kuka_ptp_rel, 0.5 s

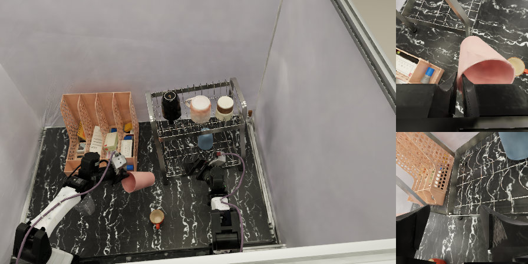R joints -1 80 27 41 -24 40, 379 -222 157, 90 39 -18, 17 -70 -69, 88. L joints -24 82 64 -17 33 25, 330 64 213, 40 -78 -48, -91 -41 -8, 5. Camera -320 -183 1419, 57 -5 -82, -8 -100 0

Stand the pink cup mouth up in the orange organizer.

R: PTP_REL {A1 -5.21, A2 14.96, A3 7.23, A4 9.62, A5 -4.04, A6 -19.09}
R: GRIP(88.6)
L: PTP_REL {A1 1.39, A2 11.83, A3 19.66, A4 -28.71, A5 -8.94, A6 9.53}
L: GRIP(0.0)
